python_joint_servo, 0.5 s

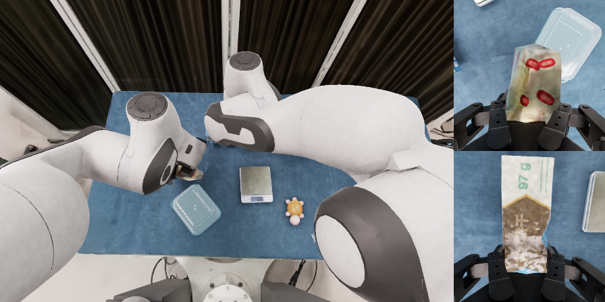R joints 8 30 14 -111 -8 140 68, 573 -19 75, -2 3 -100, -100 -5 2, 46. L joints -12 -5 -3 -150 0 145 51, 418 143 142, 0 0 -100, -93 36 0, 42. Camera 177 -1 850, 39 1 -92, 3 -100 0
right.servo_j([0.137, 0.523, 0.249, -1.945, -0.141, 2.440, 1.193])
right.gripper.move(0.046)
left.servo_j([-0.206, -0.092, -0.044, -2.616, -0.002, 2.526, 0.897])
left.gripper.move(0.042)

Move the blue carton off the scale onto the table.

right.servo_j([0.189, 0.634, 0.199, -1.891, -0.203, 2.506, 1.246])
left.servo_j([-0.210, -0.083, -0.036, -2.611, -0.001, 2.527, 0.900])
left.gripper.move(0.041)
